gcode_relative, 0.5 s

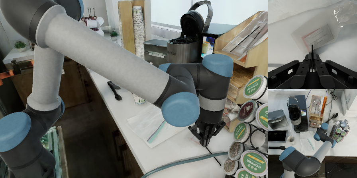R 577 -255 27, 0 0 -100, 98 -19 0, 3. Camera 208 -551 488, 34 81 -48, 90 -42 -8

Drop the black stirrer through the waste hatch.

G91 G1 X2.9 Y18.3 Z1.6 A0.0 B0.0 C0.0 S0.1
